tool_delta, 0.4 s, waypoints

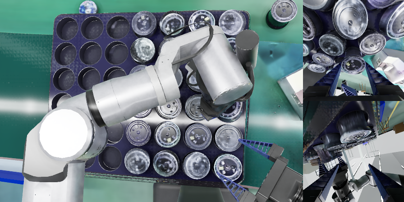R 83 688 -91, -83 32 46, -55 -29 -78, 96. L 81 734 39, 14 98 -16, 75 0 66, 71. Camera 901, -16 98 7, 99 16 0

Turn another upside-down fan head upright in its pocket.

R500500500500500500501 L503501516501505500496
